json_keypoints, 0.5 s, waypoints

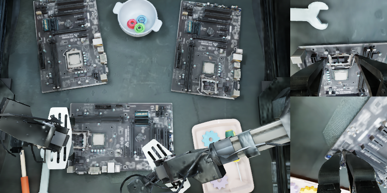R -159 -77 16, -1 3 -100, 79 61 2, 0. L -92 188 47, 0 2 -100, 100 3 0, 50. Camera -122 2 865, 19 -3 -98, 0 -100 3
{"right": {"points": [-158.5, -80.8, 135.9, -167.1, -83.0, 15.8, -151.2, -70.9, 16.1]}, "left": {"points": [-92.4, 185.3, 167.0, -57.2, 189.0, 47.0, -127.5, 186.7, 47.0]}}

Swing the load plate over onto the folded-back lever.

{"right": {"points": [-158.2, -82.7, 146.6, -165.6, -88.1, 26.5, -149.7, -75.9, 26.6]}, "left": {"points": [-93.8, 187.4, 186.6, -55.4, 187.9, 66.7, -131.3, 185.8, 66.4]}}
